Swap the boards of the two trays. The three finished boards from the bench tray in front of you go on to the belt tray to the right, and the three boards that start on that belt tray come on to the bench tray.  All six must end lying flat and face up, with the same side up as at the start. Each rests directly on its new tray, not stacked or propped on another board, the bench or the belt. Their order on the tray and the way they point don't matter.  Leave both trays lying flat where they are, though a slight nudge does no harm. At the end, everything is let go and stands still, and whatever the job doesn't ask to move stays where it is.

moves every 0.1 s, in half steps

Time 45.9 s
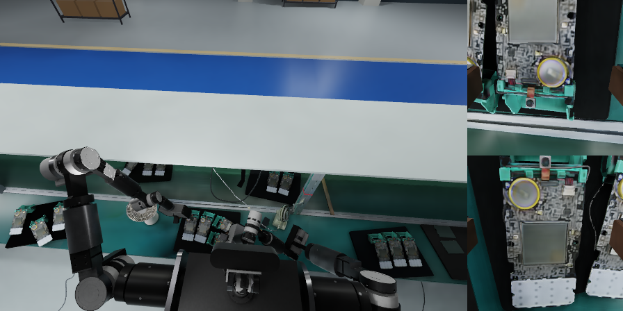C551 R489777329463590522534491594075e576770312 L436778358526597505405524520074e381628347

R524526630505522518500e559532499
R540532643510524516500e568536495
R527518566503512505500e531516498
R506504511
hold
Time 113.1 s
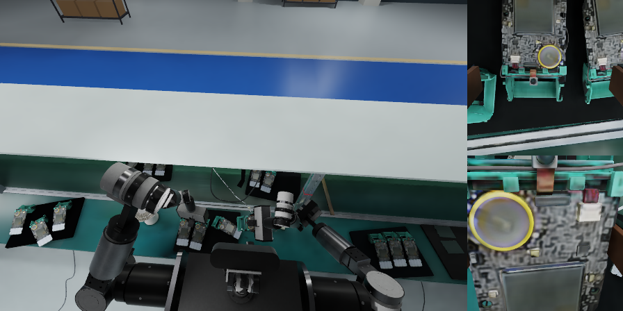C551 R524741338474591533498465594065e582743339 L452768347499600498403500523074e449617310

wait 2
R489508501497502500490e498506496
R457534497492502503490e493522483
R423566491486504507490e491542468
R400596484482508505490e486556456
R391620476482510505490e482562445
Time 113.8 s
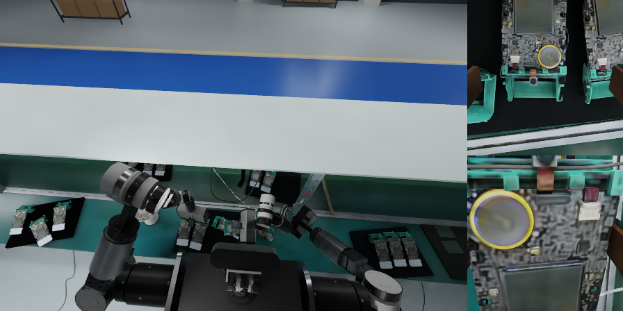C551 R504758336471592525505476597065e579752332 L452768347499600498403500523074e449617310

R390634468485508505490e483564437
R398636462487506502490e483556437
R416624459490506502490e485546444
R438598462496504502490e490536454
R464558474e492520472
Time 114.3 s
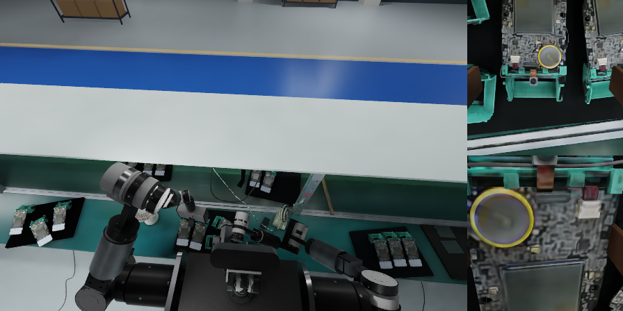C551 R481789327469593519511483598065e575764318 L452768347499600498403500523074e449617310

R488520489e498508490
R500504497
hold
hold
hold
R500500500499500502514
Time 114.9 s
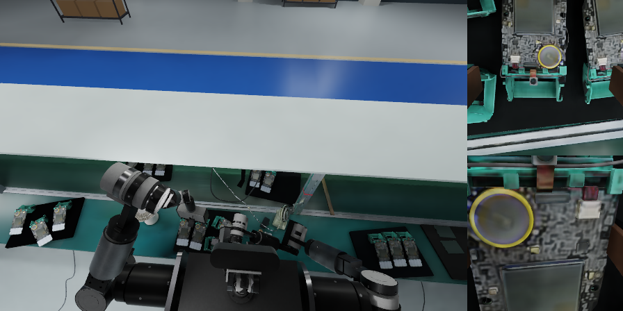C551 R480791326469593519511484598066e575765317 L452768347499600498403500523074e449617310

R500500500499500502511
R500500500500500500506
Re502494507
hold
hold
